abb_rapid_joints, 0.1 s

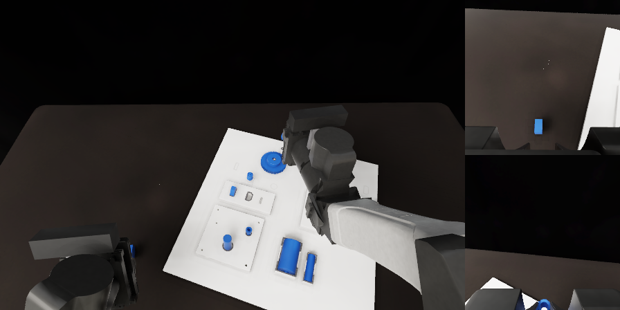R joints 9 123 68 45 -1 0, 580 -159 82, 97 17 -17, 17 -99 -1, 13. L joints -29 71 31 -1 -28 -22, 303 155 66, 81 8 -58, 10 -100 -1, 31. Camera 175 -36 559, 59 0 -80, 0 -100 -1
T_ROB_R: MoveAbsJ [8.6,123.0,68.1,45.0,-1.1,0.4], vmax, fine, tool0;
T_ROB_R: g_MoveTo 12.5;
T_ROB_L: MoveAbsJ [-29.5,71.5,31.4,-0.8,-27.9,-21.5], vmax, fine, tool0;
T_ROB_L: g_MoveTo 31.1;

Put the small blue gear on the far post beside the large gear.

T_ROB_R: MoveAbsJ [9.2,124.6,66.5,47.6,0.3,0.3], vmax, fine, tool0;
T_ROB_R: g_MoveTo 0.0;
T_ROB_L: MoveAbsJ [-27.7,71.1,28.4,2.9,-25.6,-20.1], vmax, fine, tool0;
T_ROB_L: g_MoveTo 32.3;
